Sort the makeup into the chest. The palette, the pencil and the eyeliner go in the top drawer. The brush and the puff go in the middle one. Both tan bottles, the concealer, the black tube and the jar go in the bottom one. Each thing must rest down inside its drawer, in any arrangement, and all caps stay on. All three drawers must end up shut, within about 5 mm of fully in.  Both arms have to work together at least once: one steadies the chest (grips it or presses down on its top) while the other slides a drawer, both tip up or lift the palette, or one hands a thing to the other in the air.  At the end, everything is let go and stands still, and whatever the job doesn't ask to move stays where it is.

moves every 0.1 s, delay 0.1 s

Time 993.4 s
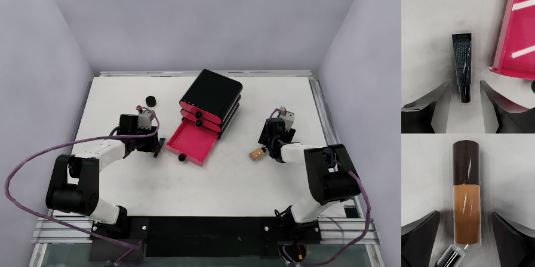C559 R576738380529564572593500463063 L451733371538576553592474472038

R501506499 L506514512498498496500
R501506498499499499460 L505510513500498496500
R501507497498499499460 L504508512501498497500
R501507496498499499460 L502507509500498497500
R501507496498499499469 L502509505499498497500
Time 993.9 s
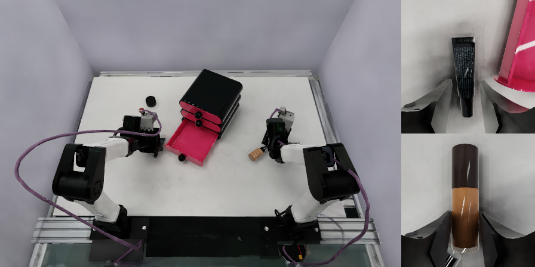C559 R576738381528562573593501463031 L452738373539576552592471472037

R501507496497499499469 L500509502498498498500
R501507496497499499469 L500509499496498498500
R499499496497500499490 L499509496495498498500
R498492495497500499490 L499509495495498498500
R495478495497500499490 L499509495495498498463
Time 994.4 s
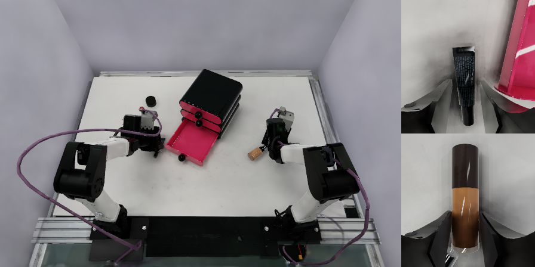C559 R576738382528562574593501464032 L452738375540574554591472471037

R492465495497500499490 L500509495495498498463
R491457497 L500508495495498499476
R488451502 L500507494495498500479
R491458506504502501490 L499507494496499500479
R496469505504504501490 L498507494496499501479
